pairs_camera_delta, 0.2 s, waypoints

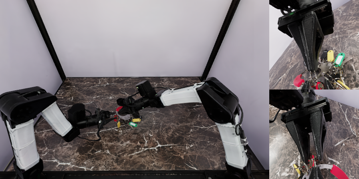R -75 124 718, -88 42 23, -22 -79 57, 2. L -110 142 721, 91 -13 40, 25 93 -27, 20. Camera 656, 0 -76 -65

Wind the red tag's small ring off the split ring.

R: position x=+2 y=+5 z=-6 rotation rx=-0.6 ry=+7.8 rz=+5.9 grip=-2 | L: position x=-4 y=-3 z=+6 rotation rx=+0.4 ry=-5.5 rz=-4.2 grip=-1
